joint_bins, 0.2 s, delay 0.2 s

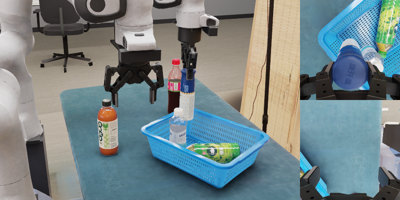R joints 0 -40 -1 -153 0 112 44, 328 -249 302, -1 2 -100, -100 -1 1, 85. L joints -15 12 -7 -106 1 117 -62, 566 23 274, -1 0 -100, -11 -99 0, 44. Camera 153 -1136 684, 22 90 -38, 97 -24 0

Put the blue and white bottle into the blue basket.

128 128 128 128 128 128 128 255 127 133 128 125 129 136 127 13
